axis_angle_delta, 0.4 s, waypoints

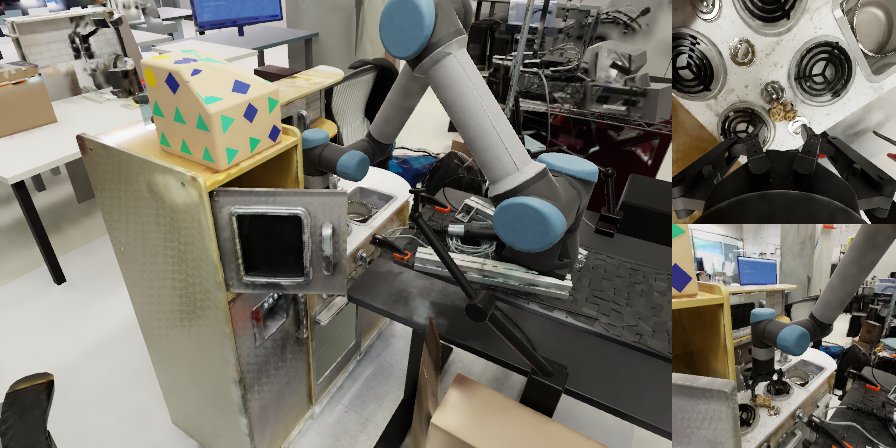R 585 75 142, 0 0 -100, -57 -82 0, 58. Camera -86 940 869, 48 -69 -54, -82 -57 0

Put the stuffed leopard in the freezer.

position: 1.3 -0.6 -1.9; rotation: 0.00 0.00 -1.00 9.6; gripper: 8.5
